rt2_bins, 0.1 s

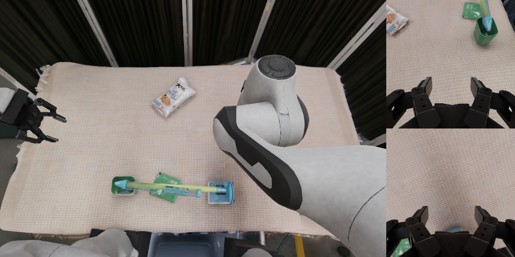R 424 -138 191, 0 -1 -100, -23 -97 1, 72. L 349 459 193, -2 -54 -84, -100 4 0, 60. Camera 146 -15 848, 37 5 -93, 13 -99 0

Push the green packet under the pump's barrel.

1 128 128 128 128 128 128 40 128 128 128 128 128 128 74
